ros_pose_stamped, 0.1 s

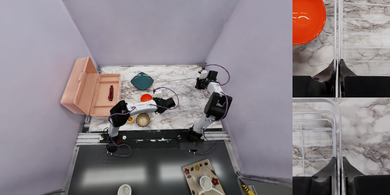R 427 -415 93, 66 13 -74, 16 -99 -3, 10. L 248 -51 101, 72 6 -69, 17 -98 9, 7. Camera -167 41 950, 49 0 -87, -1 -100 0
right_pose: {position: {x: 0.4268, y: -0.4148, z: 0.0932}, orientation: {x: -0.930, y: -0.069, z: -0.360, w: 0.042}}
right_gripper: {position: 0.0096}
left_pose: {position: {x: 0.2476, y: -0.0511, z: 0.1009}, orientation: {x: 0.914, y: 0.094, z: 0.394, w: 0.009}}
left_gripper: {position: 0.0070}

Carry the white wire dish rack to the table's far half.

right_pose: {position: {x: 0.4303, y: -0.4167, z: 0.1067}, orientation: {x: -0.925, y: -0.073, z: -0.370, w: 0.035}}
right_gripper: {position: 0.0020}
left_pose: {position: {x: 0.2501, y: -0.0522, z: 0.1058}, orientation: {x: 0.909, y: 0.097, z: 0.404, w: 0.016}}
left_gripper: {position: 0.0000}
